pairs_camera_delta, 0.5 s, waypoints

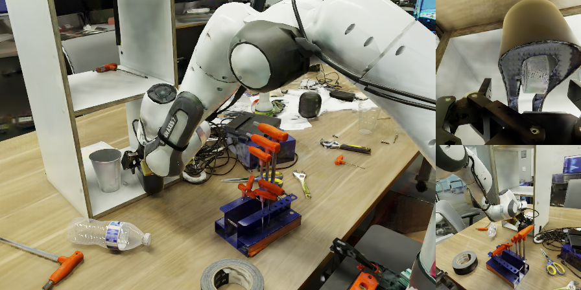R -212 70 1135, -25 56 79, -88 22 -43, 83. Camera 634, 0 -89 -45

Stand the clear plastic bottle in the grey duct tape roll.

position x=+12 y=+5 z=-127 rotation rx=-2.3 ry=-13.5 rz=-7.2
